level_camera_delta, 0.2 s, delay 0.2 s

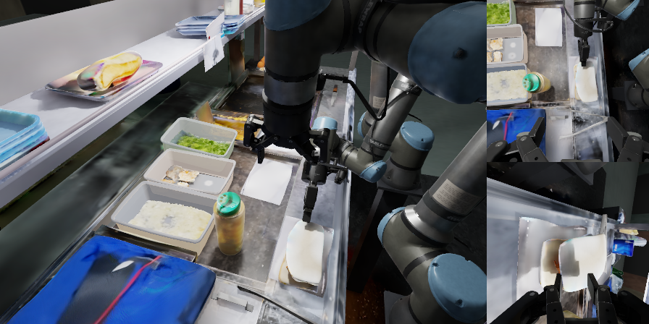R 190 658 587, -23 61 -76, -15 -79 -60, 40. L 80 345 444, 8 97 22, 94 1 -35, 88. Camera 740, 0 60 80, 100 0 0

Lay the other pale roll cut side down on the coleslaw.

R512472547500500500499 L500500500500500500499
